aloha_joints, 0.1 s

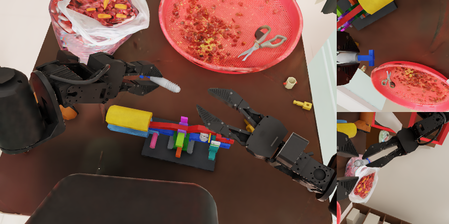R joints -67 -91 107 -133 -38 -28 -5, 381 -104 275, 57 82 -7, 80 -52 31, 38. L joints -98 60 -96 -143 -159 -44 25, 446 24 249, 44 -61 -66, 66 -29 70, 20. Camera 73 -45 819, 45 4 -89, 9 -100 0
[-1.712, 1.041, -1.679, -2.497, -2.768, -0.763, 0.438, 0.18, -1.177, -1.583, 1.864, -2.318, -0.660, -0.492, -0.081, 0.35]

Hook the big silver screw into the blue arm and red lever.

[-1.723, 1.008, -1.671, -2.507, -2.775, -0.762, 0.437, 0.07, -1.177, -1.583, 1.864, -2.318, -0.660, -0.492, -0.081, 0.35]
